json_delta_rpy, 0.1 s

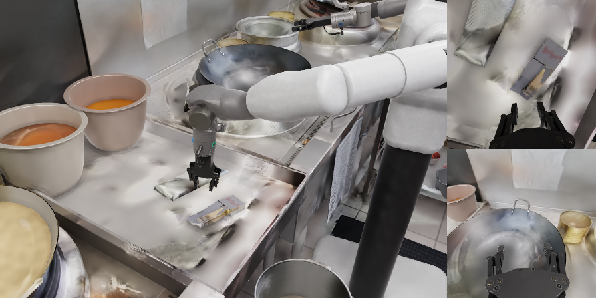R 489 -480 346, 95 18 -24, 18 -98 -2, 70. L 491 337 141, 11 -13 -99, -98 -16 -8, 36. Camera 69 1132 875, 34 -75 -56, -91 -42 0

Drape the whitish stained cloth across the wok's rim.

{"right": {"grip": 0.98}, "left": {"position": {"x": 2.0, "y": 1.7, "z": -3.3}, "rotation": {"roll": -0.6, "pitch": -0.1, "yaw": 4.1}}}
